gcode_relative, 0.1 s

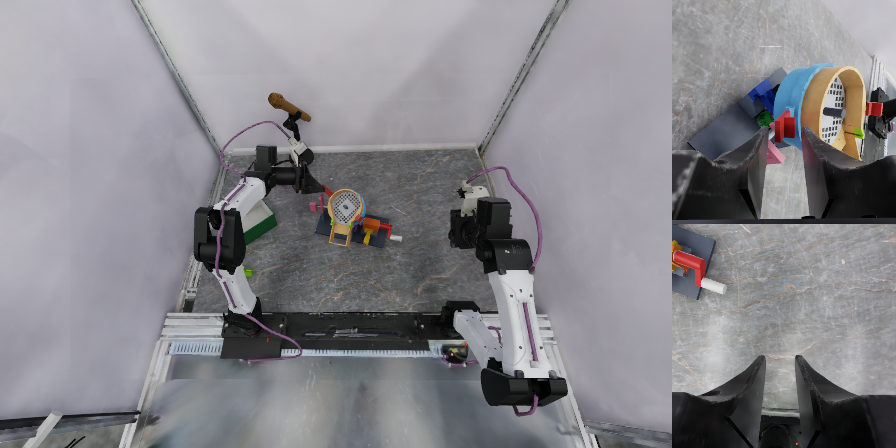R 213 -296 238, 71 5 -70, 8 -100 1, 26. L 412 95 200, 23 -93 -30, -74 -36 56, 27. Camera -173 0 971, 50 5 -87, 1 -100 -5

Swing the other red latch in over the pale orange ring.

T1 G91 G1 X0.0 Y0.0 Z0.0 A0.0 B0.0 C0.0 S27.0
T2 G91 G1 X0.0 Y0.0 Z0.0 A0.0 B0.0 C0.0 S27.1
